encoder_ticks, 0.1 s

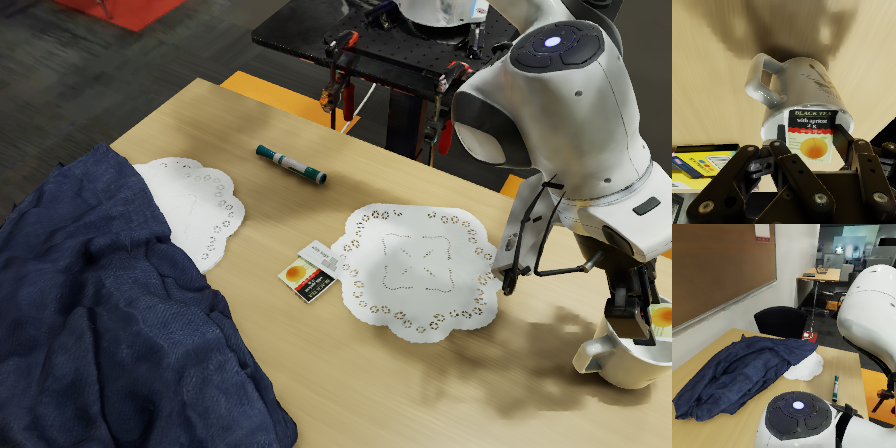R joints -24 77 62 -106 -64 150 -33, 506 453 98, -5 54 -84, -100 -7 1, 52. Camera 942 304 619, -57 -31 -76, -48 88 0
1771,2928,2748,846,1318,3760,1674,52

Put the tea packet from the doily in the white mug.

1790,2953,2734,871,1315,3777,1659,42
